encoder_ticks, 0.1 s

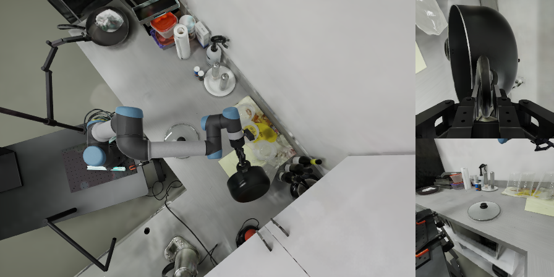R joints -215 -46 60 -127 -147 -28, 634 -529 358, -30 -81 -50, -17 -47 86, 15. Camera 490 -398 1473, 7 7 -100, 79 -61 1
-396,1526,2727,600,378,1732,15

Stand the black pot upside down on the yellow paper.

-394,1528,2716,626,371,1758,0
